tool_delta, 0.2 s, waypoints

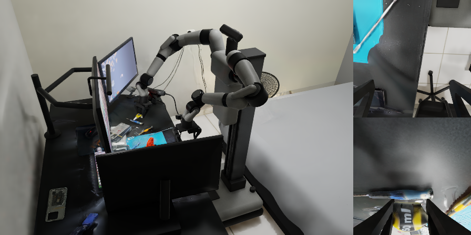R -225 1022 1521, -16 96 -24, 82 -1 -58, 38. L 52 935 1163, -1 100 -1, 93 1 37, 89. Camera 1070, 0 56 83, 100 0 0

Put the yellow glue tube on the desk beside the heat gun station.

R507493501502500507462
